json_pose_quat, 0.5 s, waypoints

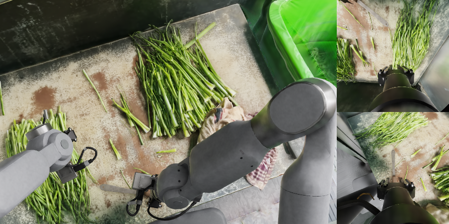R 273 53 20, 10 25 -96, 93 -36 0, 39. L 479 270 102, 38 11 -92, -28 96 0, 19. Camera 136 20 1163, 32 -7 -95, -21 -98 0
{"right": {"position": [0.273, 0.053, 0.020], "rotation": [0.078, -0.816, -0.562, -0.114], "gripper": 0.039}, "left": {"position": [0.479, 0.270, 0.102], "rotation": [0.197, -0.137, 0.970, 0.027], "gripper": 0.019}}

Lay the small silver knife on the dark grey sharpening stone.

{"right": {"position": [0.272, 0.053, 0.011], "rotation": [0.077, -0.816, -0.562, -0.114], "gripper": 0.038}, "left": {"rotation": [0.197, -0.136, 0.971, 0.026], "gripper": 0.018}}
